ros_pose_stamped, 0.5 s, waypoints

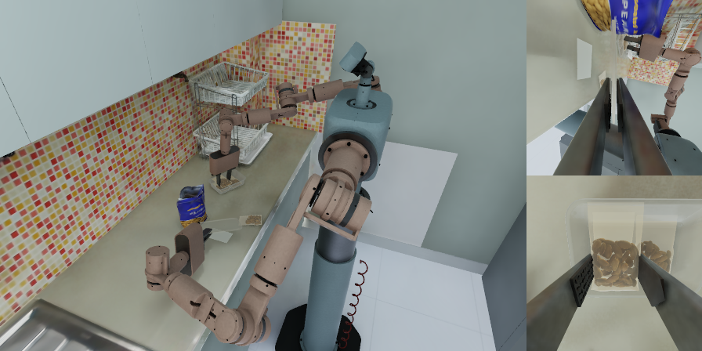R 589 -111 48, 16 -9 -98, -49 -87 0, 49. L 431 295 129, 11 -94 -33, 15 -31 94, 5. Camera -70 995 951, 31 -76 -56, -93 -38 0
right_pose: {position: {x: 0.5888, y: -0.1112, z: 0.0478}, orientation: {x: 0.964, y: -0.250, z: 0.091, w: 0.022}}
right_gripper: {position: 0.0493}
left_pose: {position: {x: 0.4311, y: 0.2953, z: 0.1293}, orientation: {x: 0.809, y: 0.095, z: 0.002, w: 0.581}}
left_gripper: {position: 0.0047}

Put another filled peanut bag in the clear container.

right_pose: {position: {x: 0.5892, y: -0.1108, z: 0.0423}, orientation: {x: 0.962, y: -0.255, z: 0.091, w: 0.023}}
right_gripper: {position: 0.0436}
left_pose: {position: {x: 0.4312, y: 0.2953, z: 0.1295}, orientation: {x: 0.809, y: 0.096, z: 0.001, w: 0.580}}
left_gripper: {position: 0.0000}
